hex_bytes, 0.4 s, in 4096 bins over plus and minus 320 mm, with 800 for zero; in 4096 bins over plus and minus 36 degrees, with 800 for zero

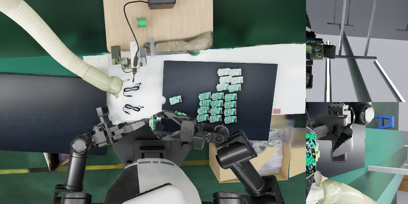R 6 886 -230, -94 33 8, 7 -5 100, 56. L -21 902 -228, 84 -38 38, -41 -91 1, 60. Camera 1176, 0 99 -16, 100 0 0

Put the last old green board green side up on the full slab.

8278007B9800800800D5E7F583D7DC800800800591
